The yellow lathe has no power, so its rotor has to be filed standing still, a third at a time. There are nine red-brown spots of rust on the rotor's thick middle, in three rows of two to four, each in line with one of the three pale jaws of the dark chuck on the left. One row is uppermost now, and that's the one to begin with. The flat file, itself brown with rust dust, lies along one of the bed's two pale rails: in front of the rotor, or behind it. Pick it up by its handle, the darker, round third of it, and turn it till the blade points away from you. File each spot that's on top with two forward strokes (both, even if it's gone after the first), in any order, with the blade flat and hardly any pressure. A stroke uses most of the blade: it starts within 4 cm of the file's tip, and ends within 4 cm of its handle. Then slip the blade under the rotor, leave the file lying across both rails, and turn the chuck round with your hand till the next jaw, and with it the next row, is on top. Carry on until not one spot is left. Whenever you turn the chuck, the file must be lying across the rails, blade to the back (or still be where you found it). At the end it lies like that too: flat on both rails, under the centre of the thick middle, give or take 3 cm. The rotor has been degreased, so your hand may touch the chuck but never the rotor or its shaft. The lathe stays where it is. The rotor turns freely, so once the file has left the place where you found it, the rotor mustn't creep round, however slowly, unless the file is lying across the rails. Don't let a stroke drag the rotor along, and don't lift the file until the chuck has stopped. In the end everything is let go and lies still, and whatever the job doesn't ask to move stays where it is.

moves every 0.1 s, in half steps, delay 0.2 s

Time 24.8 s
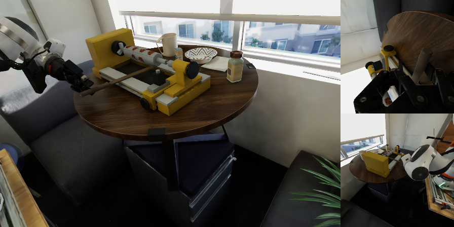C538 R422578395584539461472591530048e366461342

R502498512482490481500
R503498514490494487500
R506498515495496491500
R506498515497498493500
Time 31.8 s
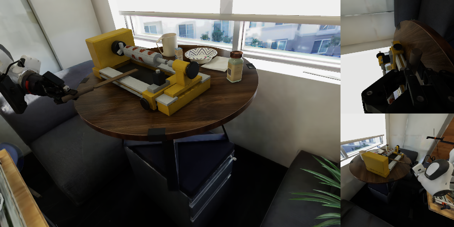C538 R409577384594524474480596518020e358458339

R455408483503500492490
R470392501502500493490
R478386511
R488384520496500495490
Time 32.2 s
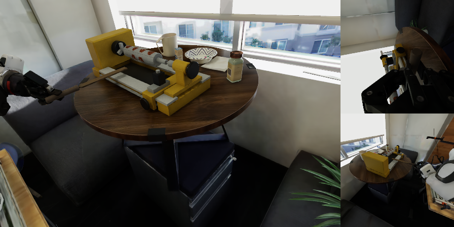C538 R401570381594524476481596520020e351456330

R492388524495498498490
R509404535495496498490
R520422541497494499490
R522446534
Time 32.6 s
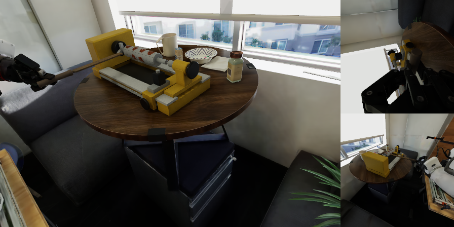C538 R402557385595522478482596519020e346454320

R530466538498494501490
R532480537496494501490
R533486536496494501490
R533488534
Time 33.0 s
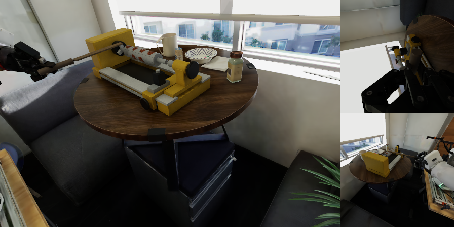C538 R405552388596522481481596519020e345453315

R527490530
R522490530497498499490
R521492531
R521494531496496501490
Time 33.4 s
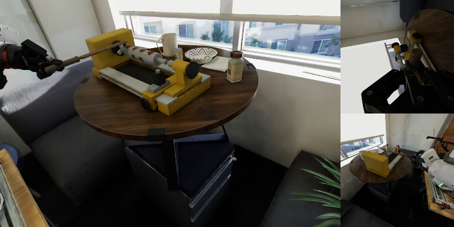C538 R409552390596522482481596518020e345453316

R521496531
R518496530
R514494525
R509494522
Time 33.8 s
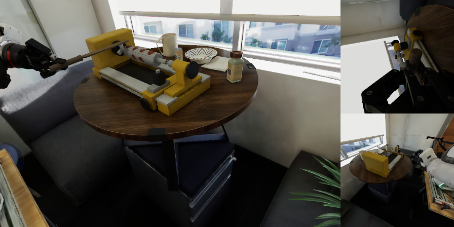C538 R411552392596523484480596518020e346453316

R506494521
R505492519
R505492519
R507494517
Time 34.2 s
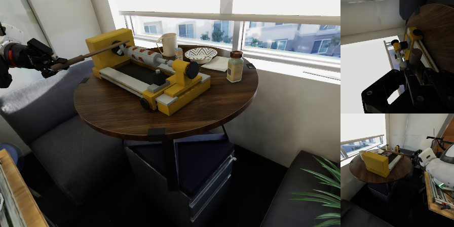C538 R412552393596523484480596518020e346453317

R504496511
R502498506
hold
R499496496
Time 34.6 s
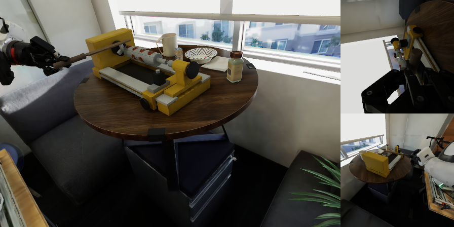C538 R412552395596524484479596517020e347453318

R499496496
R499496496
R497496497
R497498497
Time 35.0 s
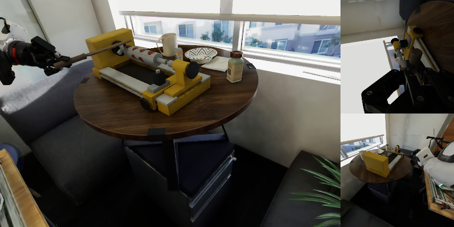C538 R413551395596523483479596516020e348453319

R497498499
R497498499
R497498499
R496520500502502499490
R496544500500504500490
R498554501
R500556504
R507546512
